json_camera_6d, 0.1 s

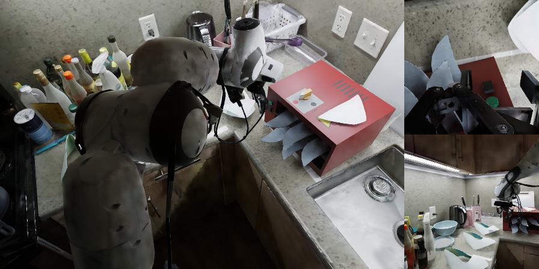R 204 -109 963, 26 52 81, -25 -78 58, 66. Camera 862, -10 -61 -79
{"arm": {"position": [0.204, -0.109, 0.963], "rotation": [-0.932, 0.355, 0.073, -0.250, -0.776, 0.579], "gripper": 0.066}}

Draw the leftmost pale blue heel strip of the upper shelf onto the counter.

{"arm": {"position": [0.214, -0.081, 0.932], "rotation": [-0.895, 0.446, 0.031, -0.346, -0.735, 0.583], "gripper": 0.066}}
